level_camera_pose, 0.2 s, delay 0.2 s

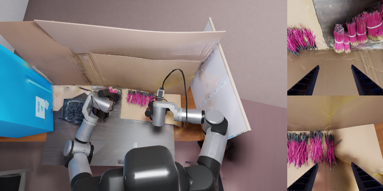R 96 1164 327, 8 87 48, 99 0 -16, 70. L -209 1131 383, 6 91 41, -99 1 13, 70. Camera 1261, -1 95 32, 100 1 0
R524791332508587548599500484070 L448783346506591541401501513070

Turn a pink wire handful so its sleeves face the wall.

R524784329508587549599500484070
